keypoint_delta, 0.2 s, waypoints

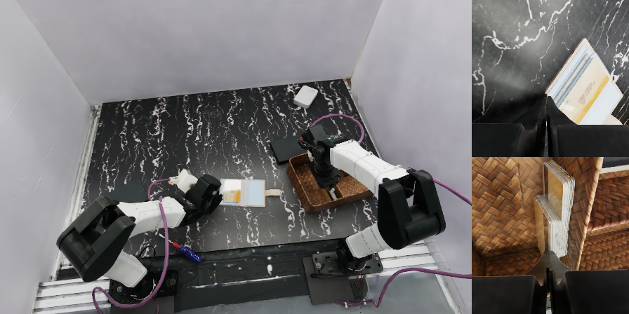R 281 821 407, 21 96 20, 92 -27 30, 0. L -84 872 393, 10 75 65, 61 -56 56, 0. Camera 891, -2 84 54, 100 2 0

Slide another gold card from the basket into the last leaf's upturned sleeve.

R491503495502501497502500497 L496506496497508494496507493
